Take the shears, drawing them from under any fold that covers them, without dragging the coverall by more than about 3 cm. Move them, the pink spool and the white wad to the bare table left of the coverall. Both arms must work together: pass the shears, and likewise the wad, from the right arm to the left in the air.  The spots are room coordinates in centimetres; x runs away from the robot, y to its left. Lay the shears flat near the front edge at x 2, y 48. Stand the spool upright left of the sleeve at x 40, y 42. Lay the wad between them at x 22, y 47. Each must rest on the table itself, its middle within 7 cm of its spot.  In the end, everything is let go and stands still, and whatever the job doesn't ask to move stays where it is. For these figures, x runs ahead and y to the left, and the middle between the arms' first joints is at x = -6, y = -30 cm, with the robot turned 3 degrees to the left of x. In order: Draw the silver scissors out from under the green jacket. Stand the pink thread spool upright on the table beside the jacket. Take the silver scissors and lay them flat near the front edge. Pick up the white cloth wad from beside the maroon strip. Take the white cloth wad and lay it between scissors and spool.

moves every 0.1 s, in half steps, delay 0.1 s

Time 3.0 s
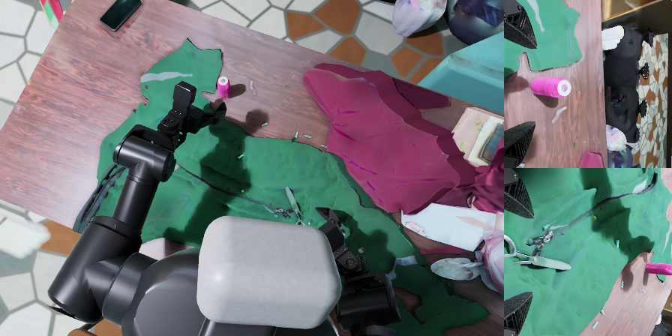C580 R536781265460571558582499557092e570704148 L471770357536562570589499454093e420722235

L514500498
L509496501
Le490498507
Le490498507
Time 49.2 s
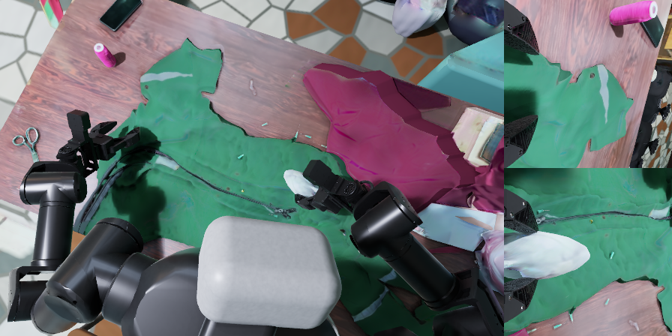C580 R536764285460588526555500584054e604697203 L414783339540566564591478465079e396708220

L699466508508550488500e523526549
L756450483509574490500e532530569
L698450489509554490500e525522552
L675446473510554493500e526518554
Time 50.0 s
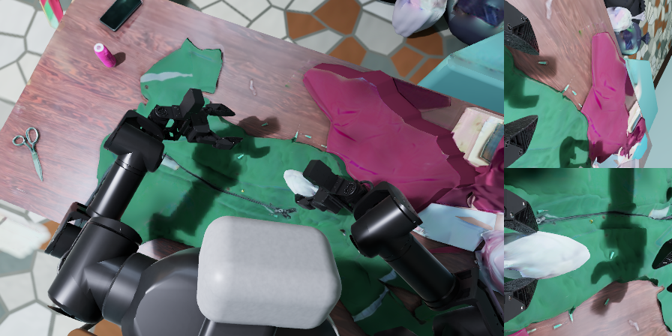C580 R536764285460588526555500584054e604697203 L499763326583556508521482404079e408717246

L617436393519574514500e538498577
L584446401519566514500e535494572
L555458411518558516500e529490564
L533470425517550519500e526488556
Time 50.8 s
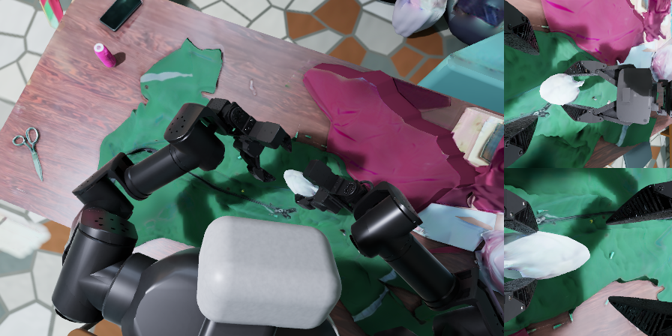C580 R536764285460588526555500584054e604697203 L523747294557575466449499414079e420715269

L499498492502506504500e501496506
hold
hold
hold
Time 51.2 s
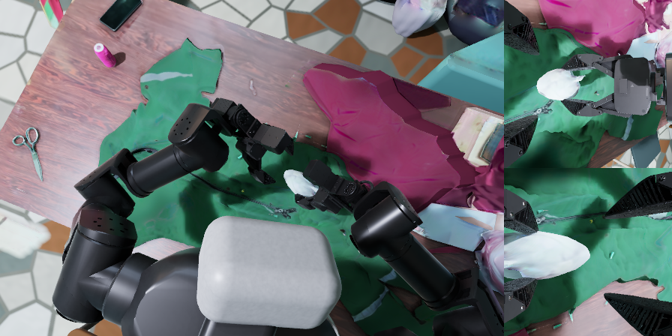C580 R536764285460588526555500584054e604697203 L523746293554577465445500416079e420714271

hold
L505508496
L510514493
L520526487
L525536483e504502498
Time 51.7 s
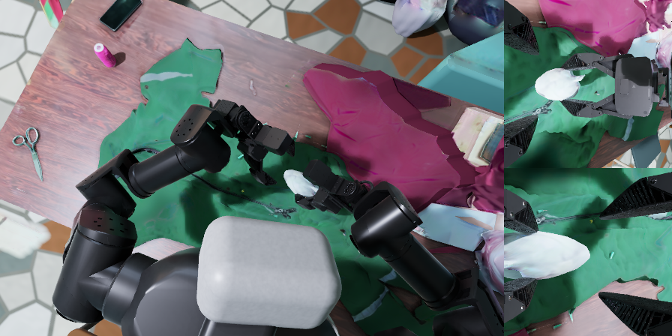C580 R536764285460588526555500584054e604697203 L525748292553577465445500416079e421715270

L517526484e499498503
L512522488500500500493
L516522491502500499493
L516524487500500500494
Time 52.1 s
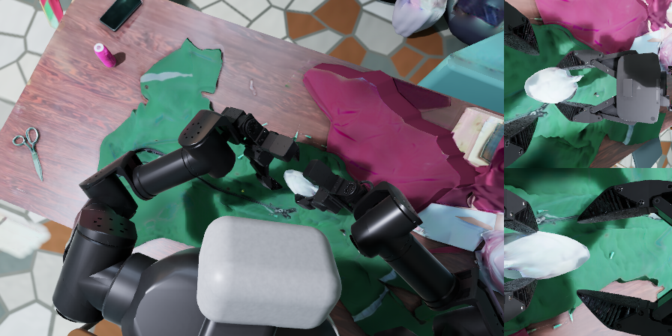C580 R536764285460588526555500584054e604697203 L528754290554577465445500416077e422715270

L513518490
L509516492
L508514492
L508512492
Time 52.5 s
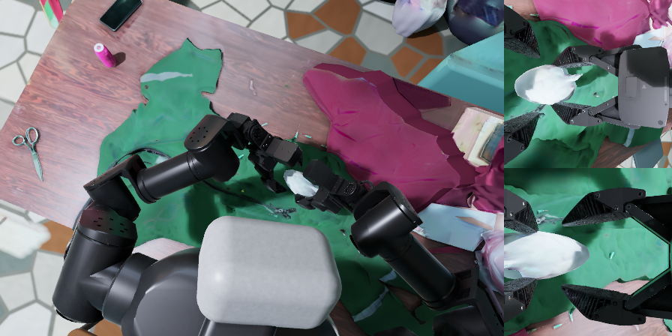C580 R536764285460588526555500584054e604697203 L531757288554577465446500416073e424716269

L510512493
L507508495
L505506496
L506506498
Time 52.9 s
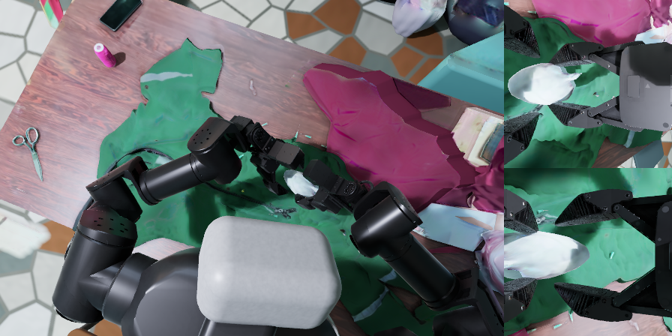C580 R536764285460588526555500584054e604697203 L532759287554577465446500416073e425717268

L506506498500500500460
L502504499500500500460
L502500499500500500460
L499500498500500500460
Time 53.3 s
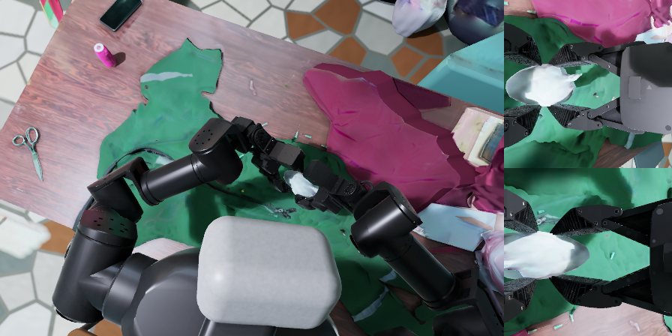C580 R536764284460588526555500584054e604697203 L533760287554577465446500416048e425717268

L499500498500500500460
L501500497500500500460
hold
hold
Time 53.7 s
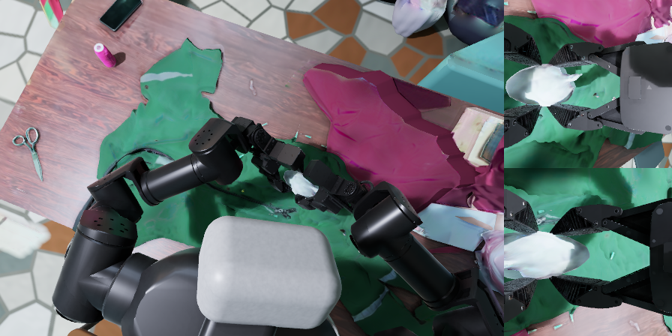C580 R536764285460588526555500584054e604697203 L533760287554577466446500416049e425717268

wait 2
R500500500499498498520
R500500500499498498520
R500500500500500500518
R501502497500500500508
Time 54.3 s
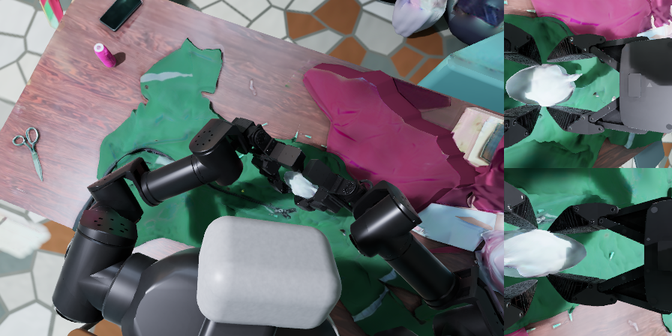C580 R535763285460588526554500584068e604696204 L533760286554577465446500416049e425717268

R501502497
R503502497
R503502497
hold
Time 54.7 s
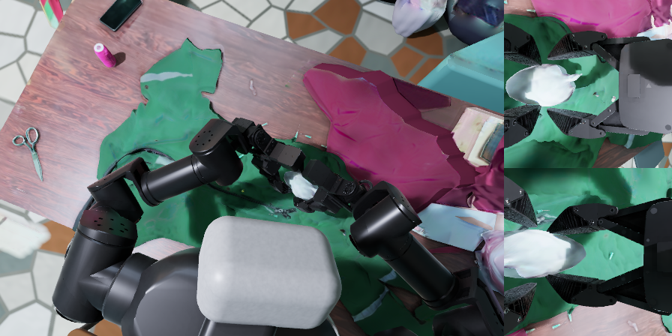C580 R535764285460588526554500584073e604696204 L533760286554577465446500416049e425717268

R512478493499500498506
R522454486499500498506
R529432487503500501511
R533426486503502501509
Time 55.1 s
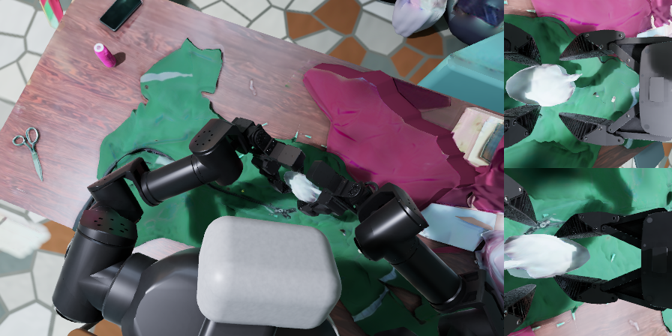C580 R538758282461588525554500584078e606694203 L533760286554577465446500416049e425717268

R523456492502502499506
R505484502
hold
hold
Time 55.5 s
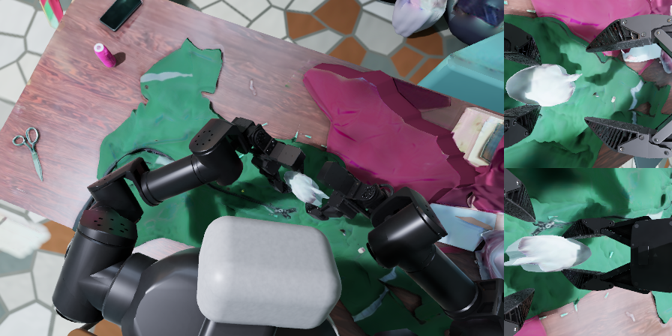C580 R542751281461588526555499584085e608691201 L533760286554577465446500416049e425717268

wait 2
L501500502499500498490e499500498
L505502507498496494490e498502494
L509506516496490491490e494504487
L514508522496486486490e493508479
L516508532497480482490e490510472
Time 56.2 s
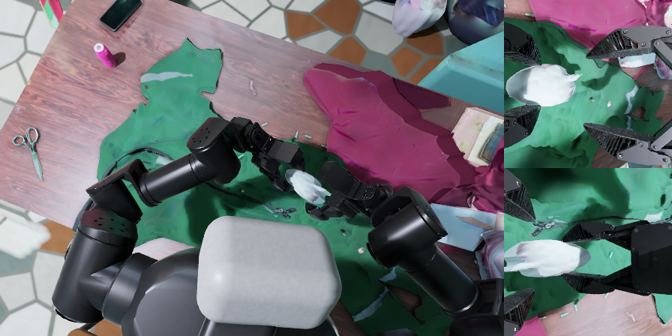C580 R542751281461588526555499584085e608691201 L534760289559573467449502414049e424717266

L516510541495472478490e487510464
L510510554492466477490e484510459
L501510567492460475490e483510455
L488510584493452473490e479508450
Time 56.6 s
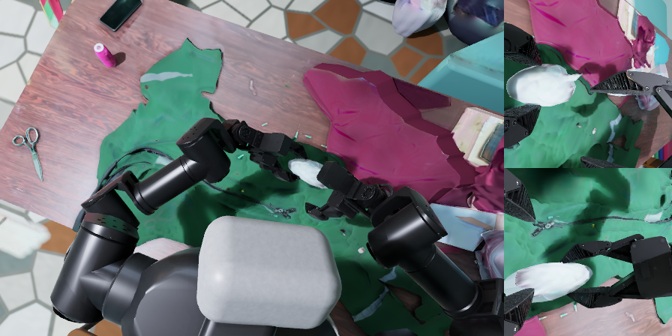C580 R541751281461588526555499584085e608691201 L538761298576561478469505405049e422719259

L468516599493446473490e476506445
L443520611493440475490e477504440
L413526622492432477490e473502438
L379532628491426480490e472498436
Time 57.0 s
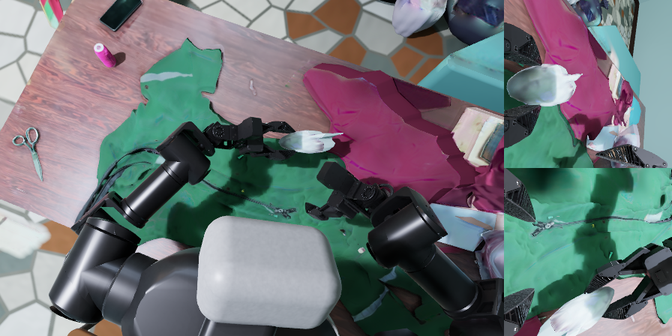C580 R541750281461588526555499584085e608691201 L531762319590543510510504401049e417720248

L341540631492420482490e472496434
L301546625494416485490e472492434
L265554607492412491490e472488434
L235558583491412495490e472484436
